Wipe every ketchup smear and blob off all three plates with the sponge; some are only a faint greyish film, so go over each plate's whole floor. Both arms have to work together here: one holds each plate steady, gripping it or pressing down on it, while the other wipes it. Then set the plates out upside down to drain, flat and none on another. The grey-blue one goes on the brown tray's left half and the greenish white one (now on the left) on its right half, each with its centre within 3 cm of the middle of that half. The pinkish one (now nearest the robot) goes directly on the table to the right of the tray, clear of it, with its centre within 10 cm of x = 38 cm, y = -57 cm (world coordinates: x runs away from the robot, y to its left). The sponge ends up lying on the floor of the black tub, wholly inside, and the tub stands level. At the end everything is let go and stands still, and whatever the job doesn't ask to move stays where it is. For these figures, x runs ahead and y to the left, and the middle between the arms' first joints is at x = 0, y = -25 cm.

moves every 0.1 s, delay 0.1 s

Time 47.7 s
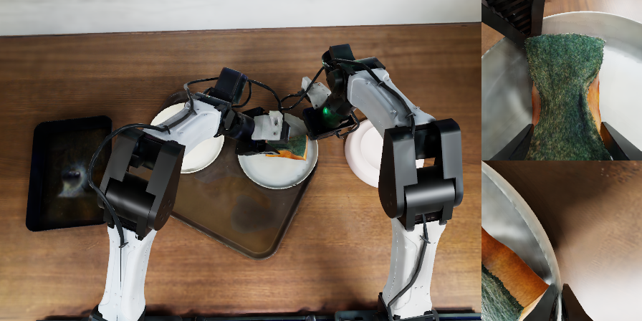C567 R536715352477597498590522537004 L517715346573568497485512402043

L481469483499500504500
L486444492502501502500
L476430501506502499500
L466423508509502496500
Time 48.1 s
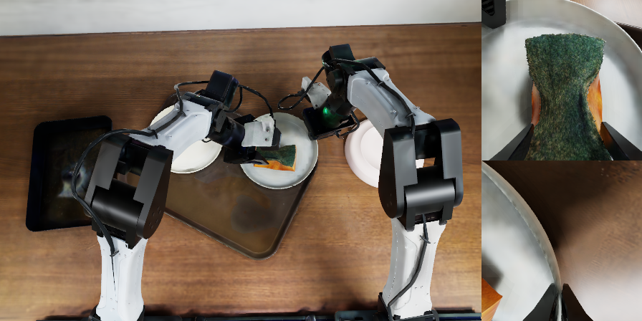C567 R536715352477597498590522537004 L509708338567574491485501401043

L467436515511501495500
L474451515511501495500
L490466509509503495500
L499473505507503495500
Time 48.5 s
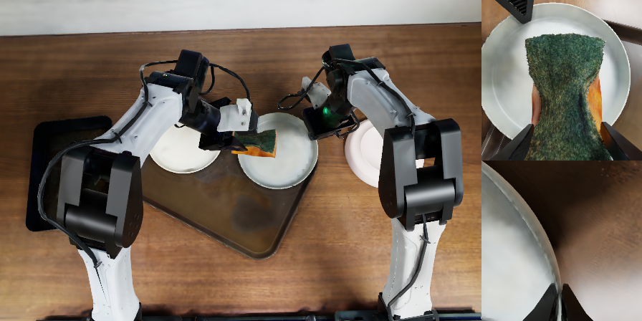C567 R536714352477597498590522537004 L498698342567574495487504401043

L503473505507503495500
L504473505506502495500
L504473505506502495500
L504474505506502495500
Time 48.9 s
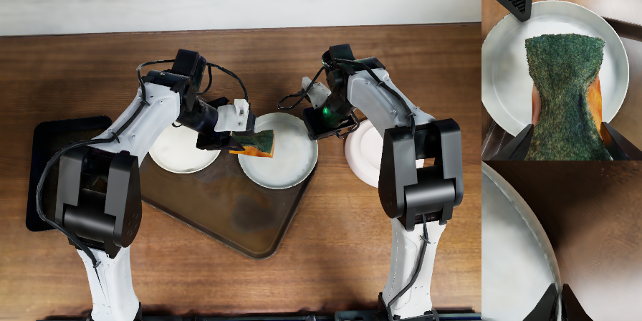C567 R536714352477597498590522537004 L498697342567574495486506401043

L503477504505501495500
L502484502503501496500
L501493500
hold
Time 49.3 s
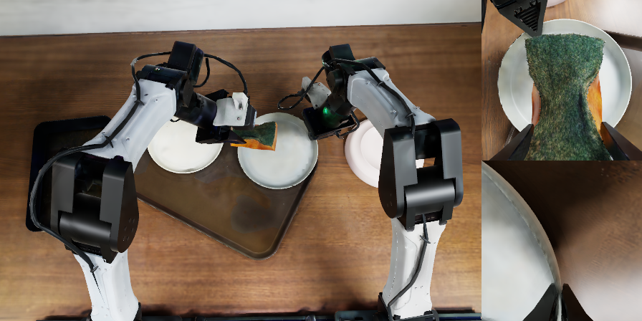C567 R536714352477597498590522537004 L499691343570571498485511402043

hold
hold
L499502500
L499502500
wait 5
L479505499498488503500
L459508498496476506500
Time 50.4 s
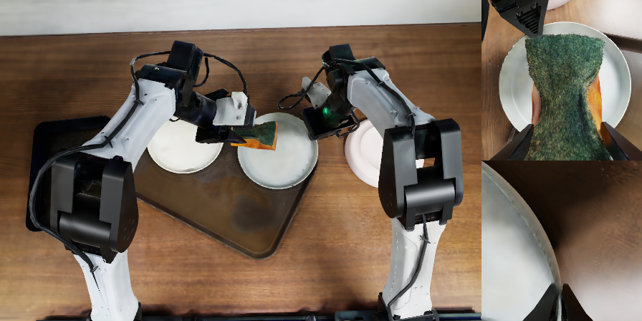C567 R536715352477597498590522537004 L498691344571571499486513402043

L437507492492465507500
L428504488491460507500
L426505485491458506500
L427507484491458505500
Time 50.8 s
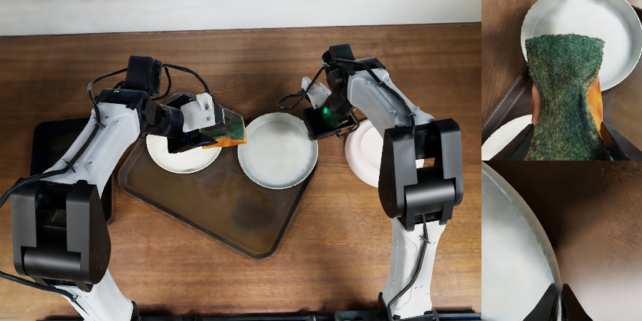C567 R536715352477597498590522537004 L476690342563574523523511403043

L428510484490458503500
L428512484491457502500
L429514484492457501500
L429515483493457500500
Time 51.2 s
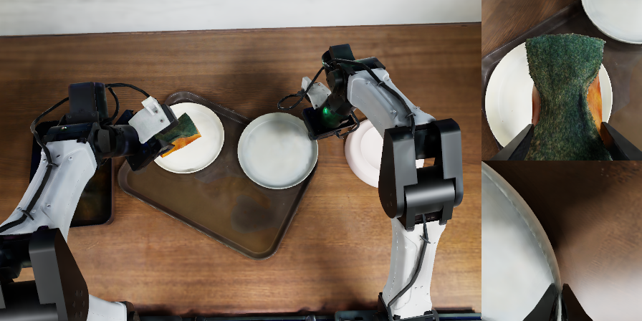C567 R536715352477597498590522537004 L452689339547576545562508422043

L429516484494457499500
L429517483495457498500
L430518483496457497500
L430518482497457496500
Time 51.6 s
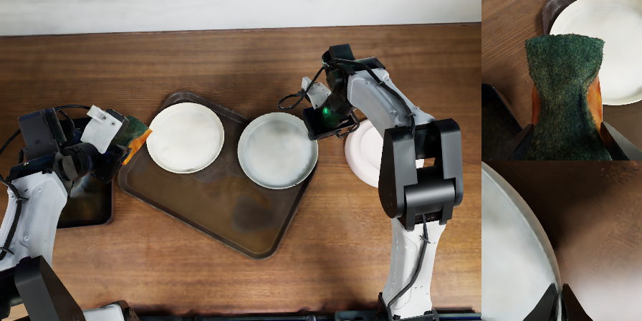C567 R536715352477597498590522537004 L428691337525575562590507456043

L431523480497457495500
L433528478497458494500
L445538478497464494500
L457547479497470494500
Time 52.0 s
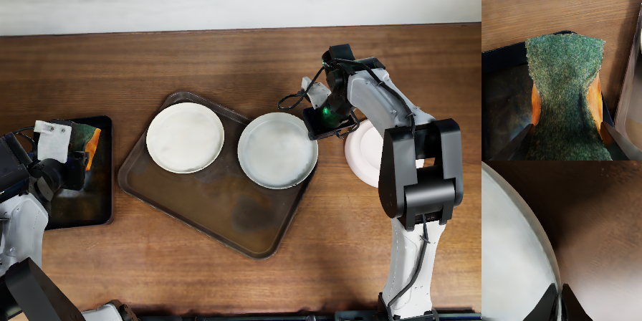C567 R536715352477597498590522537004 L405694334499571571600505496043

L482564480493482493500
L499573480491491493500
L507565482491496494500
L507552483491497495500
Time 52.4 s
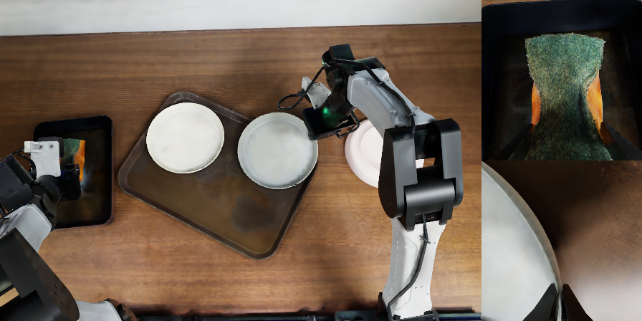C567 R536715352477597498590522537004 L400711331495573569600500508043

L503537490494497498500
L499530494496497499500
L499519495497497500500
L499509495497497500500
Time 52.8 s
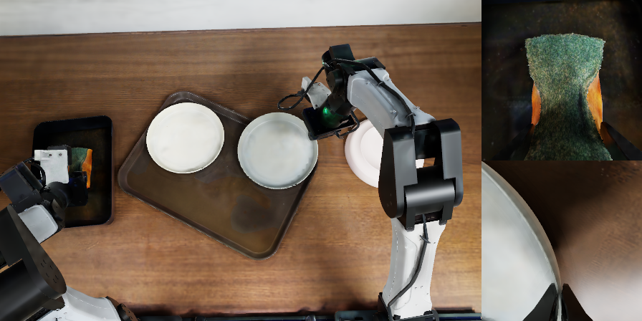C567 R536715352477597498590522537004 L400717331495573568600500508043

L499506495498497500527
L499506495498497500527
L499506495498497500514
L499506495498497500500
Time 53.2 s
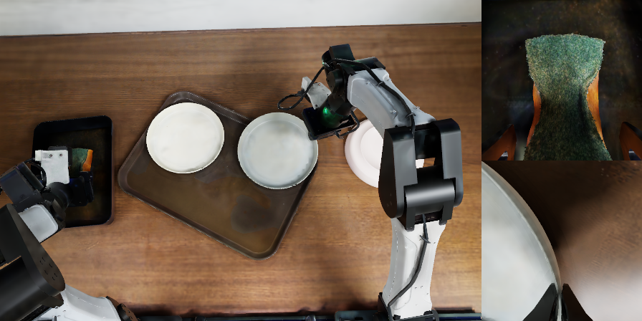C567 R536715352477597498590522537004 L400717331495573568600500508069

L499506495498497500500
L499506495498497500500
L500506494497498500500
L501506494497498499500
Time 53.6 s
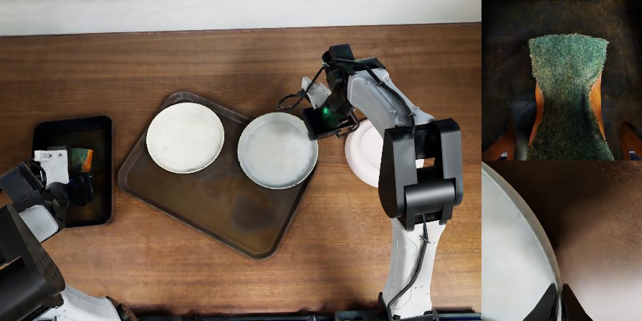C567 R536715352477597498590522537004 L399718331493573568600500509069

L500487498
L499468501499500500500
L496443502500498502500
L493426503502495505500
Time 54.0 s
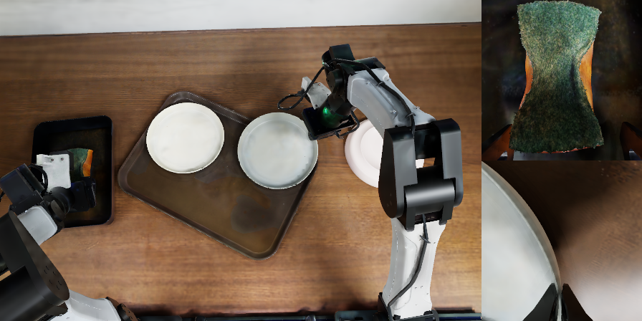C567 R536715352477597498590522537004 L402714326496579561599496511069

L513438508496491504495
L534456515491488502495
L553474523488488501492
L556480526489487502493
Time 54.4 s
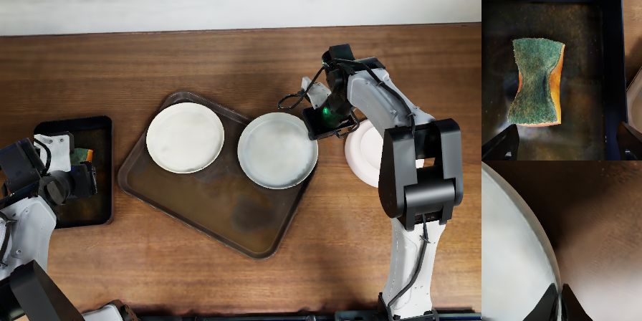C567 R536715352477597498590522537004 L415701328494586550599498515062

L558480530492487505492
L561484532494487507493
L563488531495488509492
L565489532498488511492
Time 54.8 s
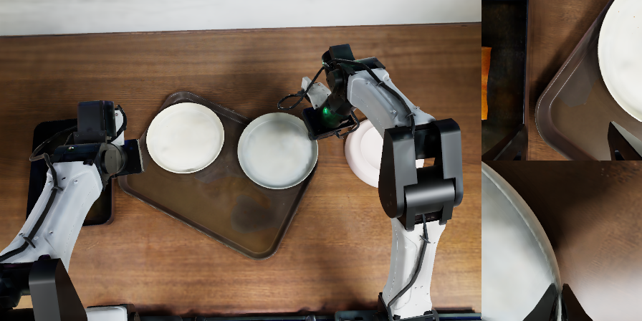C567 R536715352477597498590522537004 L440697335488592538598506517051

L566490533501489513492
L568492533504491514492
L569495534508493515493
L570497534511495515500
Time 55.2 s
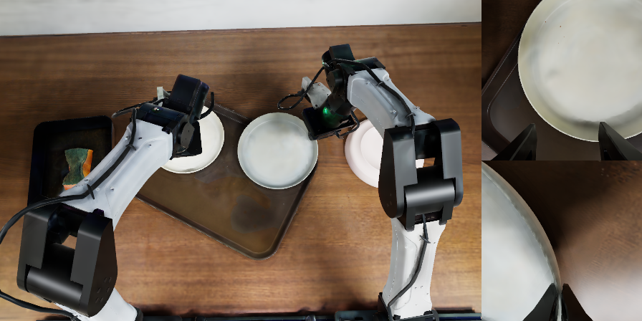C567 R536715352477597498590522537004 L466697344475590535596520519039

L568504533512498513500
L566511532513500511500
L537520525508500507500
L511526518503500504500
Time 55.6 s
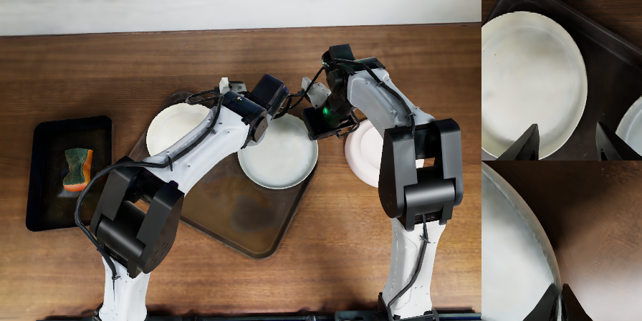C567 R536715352477597498590522537004 L489703351467584544594528517038

L497515512
L495506508
L497503504
L498503503
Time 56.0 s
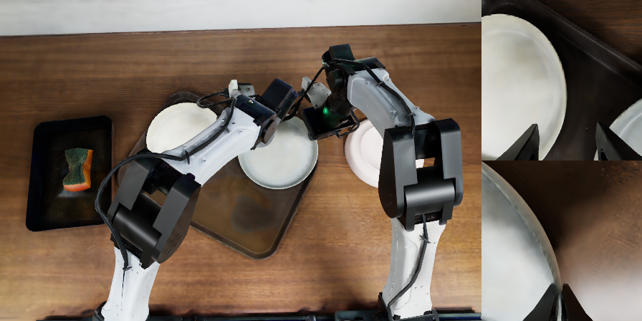C567 R536715352477597498590522537004 L488706354467583544594527519038

L498503504
L498503503
L499502503
L500500503
L500498503
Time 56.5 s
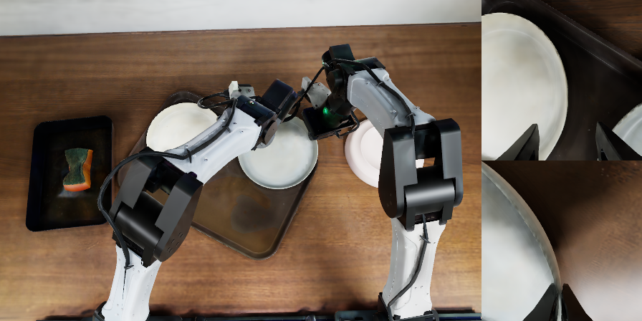C567 R536715352477597498590522537004 L488707354465583544594530519038

L501497503
L501497503
L501498502
hold
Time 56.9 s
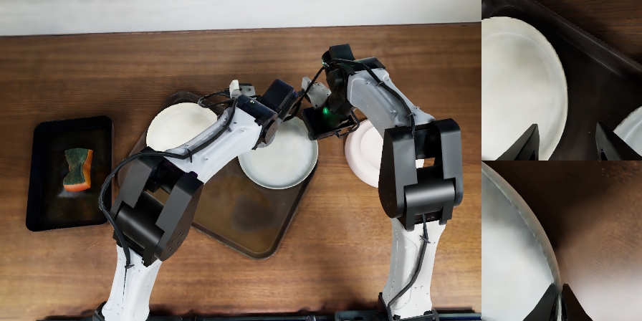C567 R536715352477597498590522537004 L488707355465582545594529518038

hold
hold
L495512501498500501500
L490523503
L488527506
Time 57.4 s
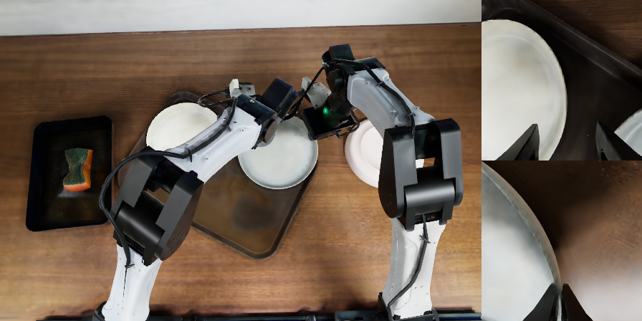C567 R536715352477597498590522537004 L488708357466582546594528519038

L487527504496501502500
L489525502496501502500
L491522503497501501500
L493520501497501501494
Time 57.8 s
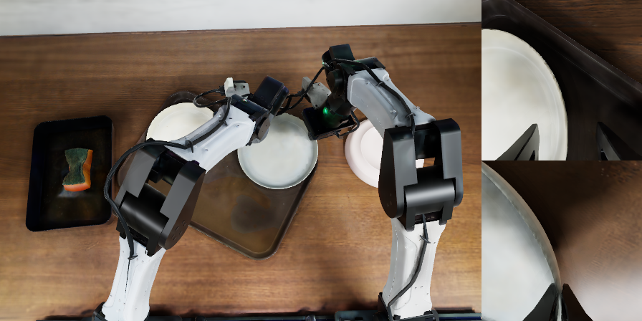C567 R536715352477597498590522537004 L485714361465581546594528520038

L493519498496501501494
L495515495496501501488
L497510493497501500488
L499508492497501500490
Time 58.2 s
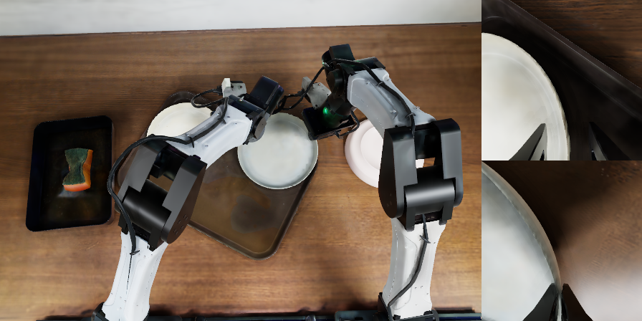C567 R536715352477597498590522537004 L483716363465581546594529520022

L498508491497501500500
L498508491496501500500
L498508491496500500500
L499505493
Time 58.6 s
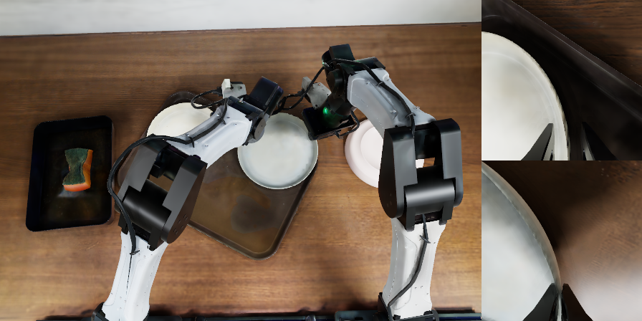C567 R536715352477597498590522537004 L483717362465582546593530520018

L500504494
L500503496
L500501498
hold
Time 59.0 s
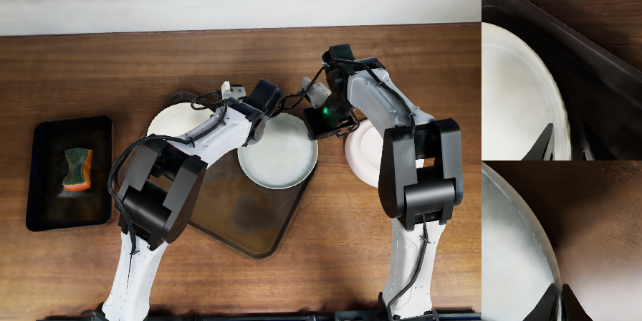C567 R536715352477597498590522537004 L483719361465583544594530519018

hold
hold
L500499500501500500494
L500499500501500500494
L501498501501500500491
